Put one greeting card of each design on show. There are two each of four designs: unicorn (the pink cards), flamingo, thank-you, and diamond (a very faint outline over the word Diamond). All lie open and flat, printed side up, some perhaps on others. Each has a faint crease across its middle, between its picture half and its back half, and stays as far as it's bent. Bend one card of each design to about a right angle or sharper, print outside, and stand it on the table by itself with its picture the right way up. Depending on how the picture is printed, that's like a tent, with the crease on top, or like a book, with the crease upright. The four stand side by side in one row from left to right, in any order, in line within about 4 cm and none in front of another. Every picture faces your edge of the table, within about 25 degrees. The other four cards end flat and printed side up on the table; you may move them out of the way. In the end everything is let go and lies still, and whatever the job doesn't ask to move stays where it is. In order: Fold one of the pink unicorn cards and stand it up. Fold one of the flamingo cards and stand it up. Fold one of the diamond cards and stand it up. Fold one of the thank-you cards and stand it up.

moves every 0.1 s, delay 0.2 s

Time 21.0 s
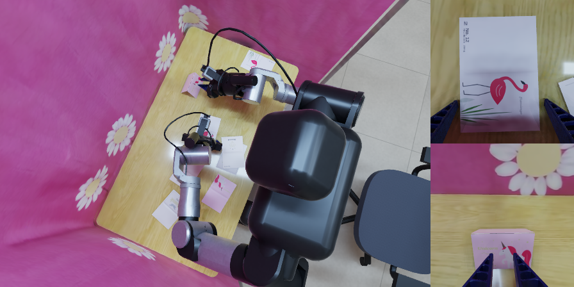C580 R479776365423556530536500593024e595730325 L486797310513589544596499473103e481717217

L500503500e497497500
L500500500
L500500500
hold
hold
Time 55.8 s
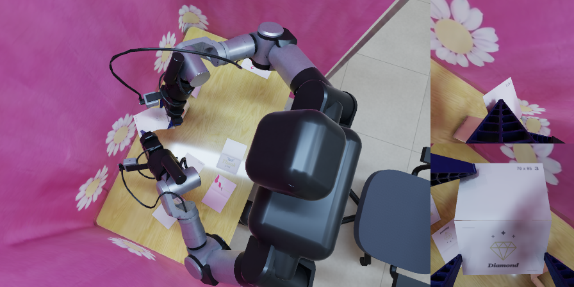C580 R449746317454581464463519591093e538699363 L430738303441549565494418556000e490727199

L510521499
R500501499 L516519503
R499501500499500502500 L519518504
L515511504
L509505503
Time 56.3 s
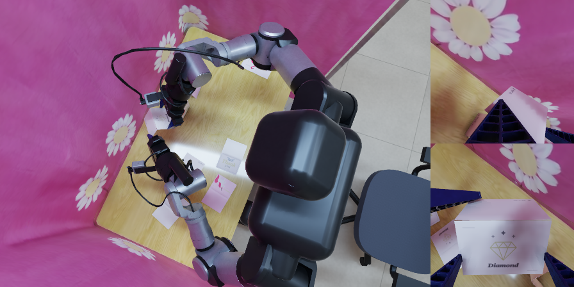C580 R449746317452580464463519591093e539699363 L434749303441549564495418557000e496731197

L510492492
L516483481
L510486485
R501506499501504500500 L508483487
R502511497503507500500 L511477483
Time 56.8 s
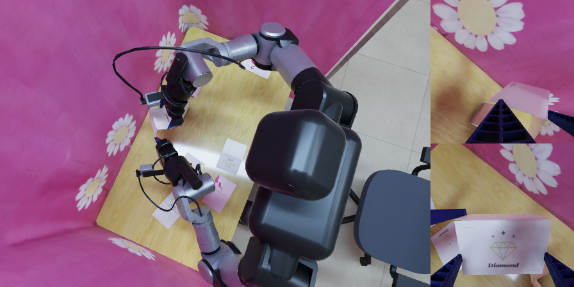C580 R449746317451579464463519591093e540700363 L440748299442549565495418557000e500732193

R506520492504511500500 L508482488
R507525490505514501500 L503493497
R508528487505514501500
R508528488505515502500
R508528488505515504500
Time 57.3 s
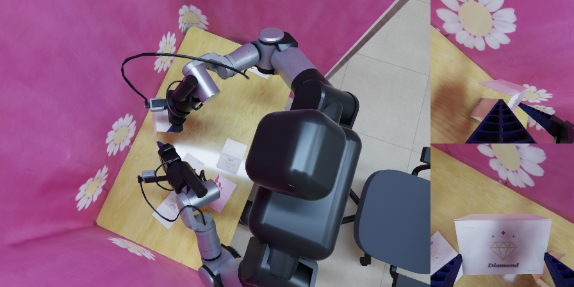C580 R449754316444580481483511598093e542705360 L444741294442549565495418557000e500732190

R509529488505514505500
R509528488504513506500
R508528489504513507500
R508527490504513508500
R508527491504512509500
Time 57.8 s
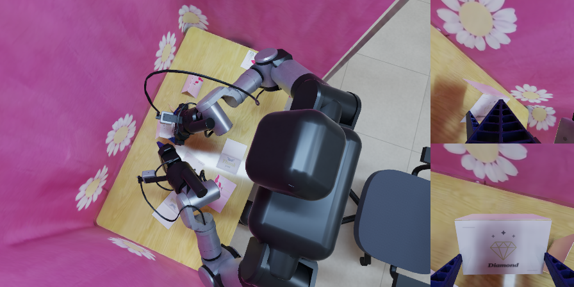C580 R451766312433574506511502599093e545718350 L444741294442549565494418557000e500732190

R507530492504512510500
R506531491503511510500
R506522493502506505500
R503520497e508508486
R499518500501502501500e506506489
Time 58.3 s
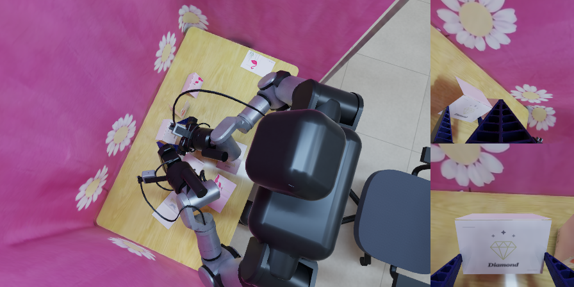C580 R453778309424559526533500595093e551730336 L444741294442549565494418557000e500732190

R500519501
R500515499500501501500
R500512499
R501511499
R500508499
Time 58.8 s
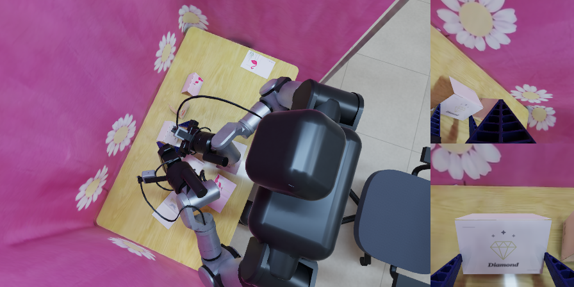C580 R453786309423557529535500593093e553733331 L444741294442549565494418557000e500732190

R500508499501501500500
R500508499
R500508498
R500507499
R501504498
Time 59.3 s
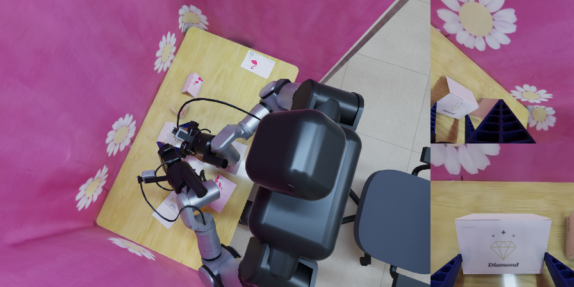C580 R452789309423556531537499593093e553733330 L444741294442549565494418557000e500732190

R501502499
hold
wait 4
R500501499500500501514
R500500499500500501511
R501501500500500500508
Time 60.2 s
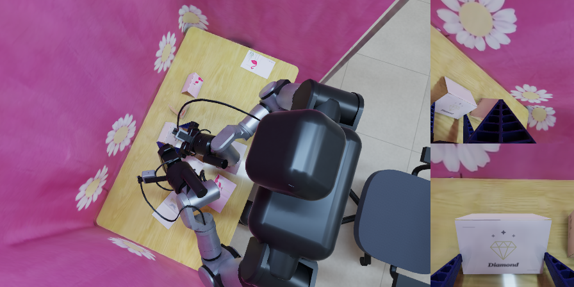C580 R452790309423556530536499593094e553734329 L444741294442549565494418557000e500732190

hold
hold
hold
R505487498
R511474496
R517473492492503500500
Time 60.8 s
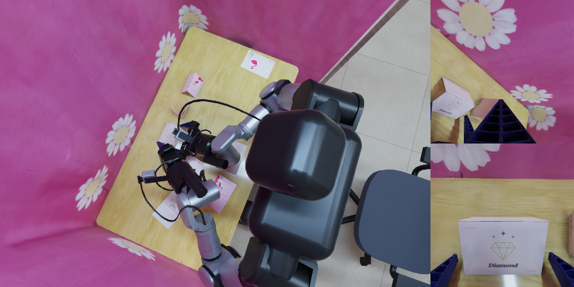C580 R453790309423556531536499593102e554734329 L444741294442549565494418557000e500732190

R522479489485505499500
R521489491483506499500
R519496493482507499500
R518500494482507498500
R517499493483507498500
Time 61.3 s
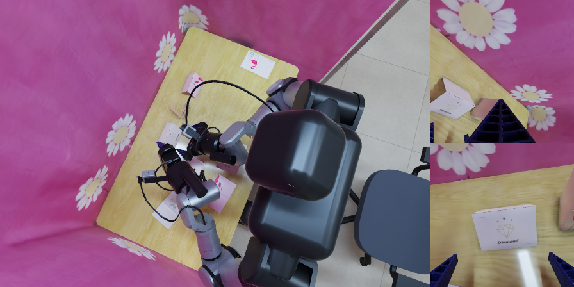C580 R462781304426563524543517589102e561734332 L444741294442549565494418557000e500732190

R517499493483508497500e519502495
R517500493483508496500e519502494
R517499493483508496500
R517499493484509496500
R517500494484509495500
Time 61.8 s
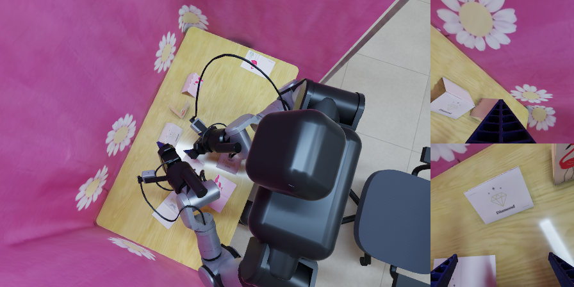C580 R472782300433573512556540573102e570734331 L444741294442549565494418557000e500732190

R517501493484509494500
R517501495485509494500
R517501494485509493500
R517502494485510493500
R516501494486510493500
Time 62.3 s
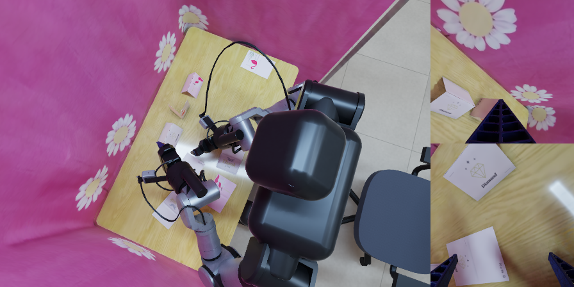C580 R481783296442582499571551549102e577734329 L444741294442549565494418557000e500732190

R517502494486510492500
R516502494486510491500
R517503494487510491500e509502489
R517503494487511491500e509501488
R518504493487511490500
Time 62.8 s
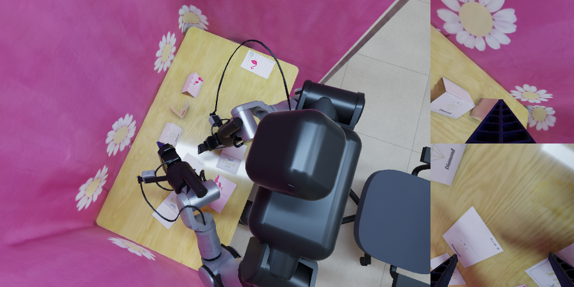C580 R490784291454587486585549522102e582734327 L444741294442549565494418557000e500732190

R517504494489511490500
R518505494489511489500
R518506494489511489500
R518506495490512489500
R519506493490512488500e505498502
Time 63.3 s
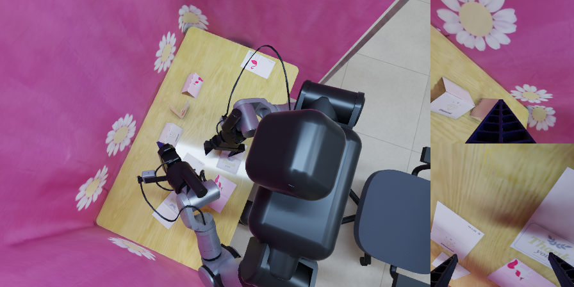C580 R500786287466590473594534495102e586735322 L444741294442549565494418557000e500732190

R517506494491511489500e504497506
R514505497494508491500
R512504496495507492500
R507502498497504495500
R505502499497503496500e501498509
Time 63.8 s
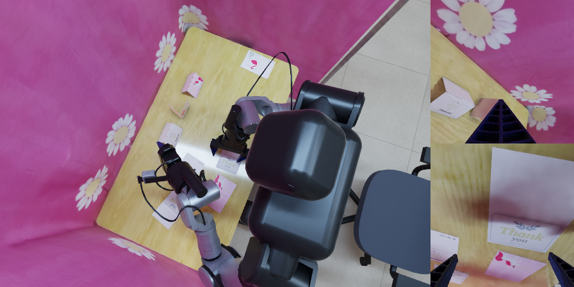C580 R508788284477591464595514474102e588734321 L444741294442549565494418557000e500732190

R506502498497504496500e502497511
R506503499498504497500
R505502497498503497500
R505502498498503496500
R505502498498504496500
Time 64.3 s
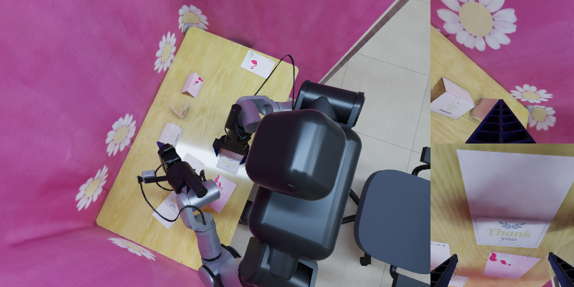C580 R511789282481590461594506467102e589733323 L444741294442549565494418557000e500732190

R504502499498503497500e501498506
R503501500e501498508
hold
hold
hold
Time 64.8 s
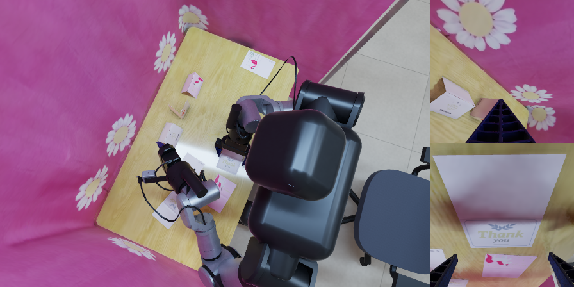C580 R513790282484590459593500463102e590733323 L444741294442549565494418557000e500732190

R500502501
R500504502
R501506503
R502506503
R502506504500501500500
R501505504
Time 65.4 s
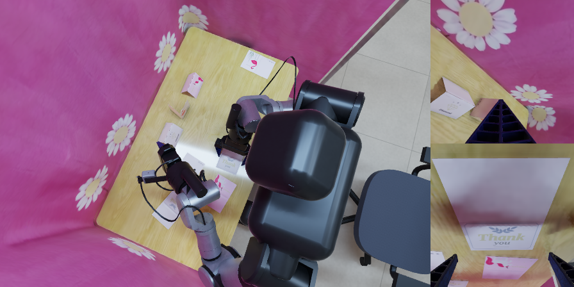C580 R513791282483590459593500463102e590733324 L444741294442549565494418557000e500732190

R501506503
R501506502
R501507502
R501507502
R501506502
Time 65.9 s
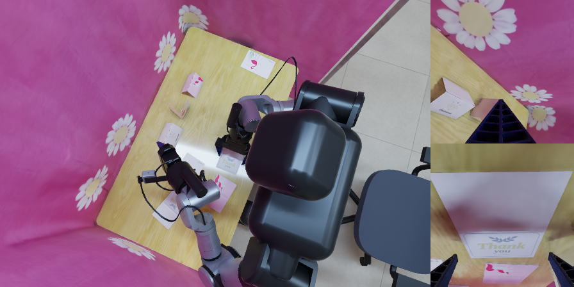C580 R513794283483590459593500462102e591732324 L444741294442549565494418557000e500732190

R501506501
R501505501
R501504500
R500503500
R500503500
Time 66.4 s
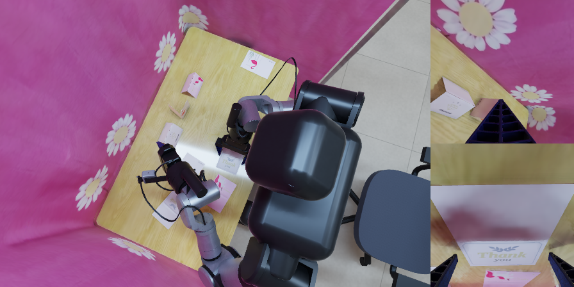C580 R514796284483590459593500462102e591732324 L444741294442549565494418557000e500732190

R500503500
R500503500
R500503500
R500503500
R500500500
